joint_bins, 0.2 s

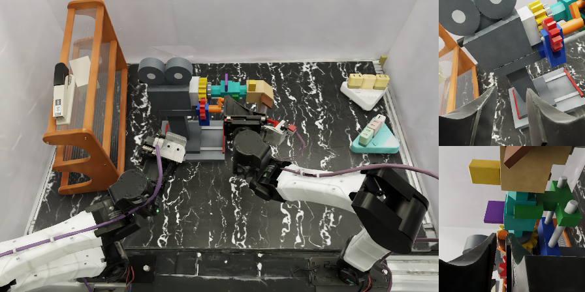R joints 56 92 52 42 57 90, 351 1 272, 100 -1 2, 2 2 -100, 11. L joints -59 44 29 21 -48 26, 249 151 272, 98 -19 6, -16 -92 -37, 32. Camera -172 -4 921, 52 4 -85, 2 -100 -4

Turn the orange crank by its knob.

127 131 127 132 127 128 0 128 128 128 128 128 128 93
